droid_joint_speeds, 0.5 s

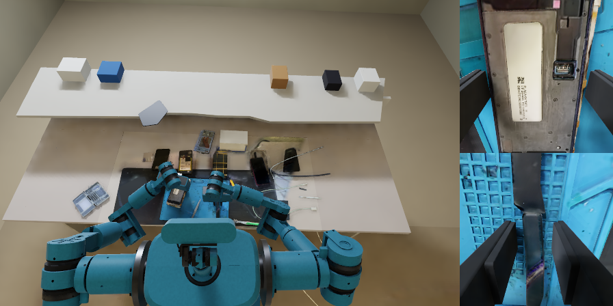R joints 141 -107 22 74 43 -106 -103, 385 -31 20, 0 0 -100, 0 -100 0, 26. L joints -115 -95 145 -101 -14 113 -45, 462 170 33, 14 -4 -99, -26 -97 0, 72. Camera -117 -45 1299, 53 -3 -85, -2 -100 3

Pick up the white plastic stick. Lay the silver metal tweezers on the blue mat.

[0.05, 0.03, 0.13, 0.17, 0.04, -0.21, 0.14, 0.63, -0.06, -0.10, 0.01, -0.06, -0.04, 0.19, -0.06, 0.17]
